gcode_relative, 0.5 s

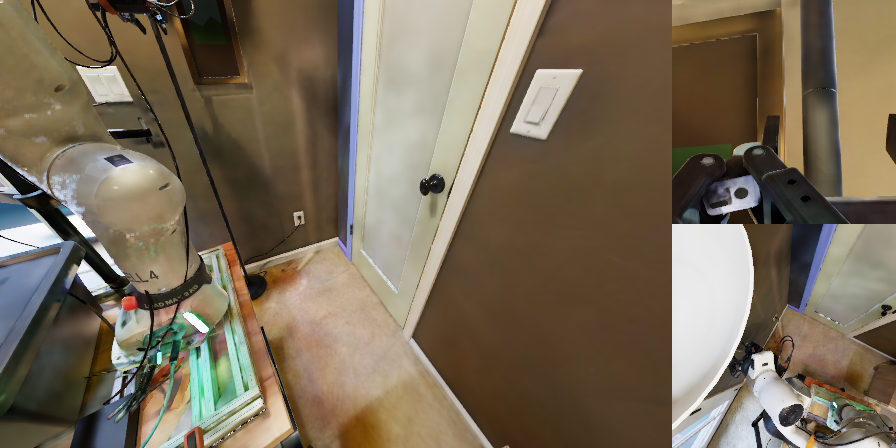R 692 -118 1324, 74 -26 -62, 33 94 0, 55. Camera -419 -138 1221, 69 -41 -59, -52 -85 -1

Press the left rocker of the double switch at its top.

G91 G1 X-14.2 Y7.0 Z0.0 A-0.1 B0.1 C-0.1 S55.5
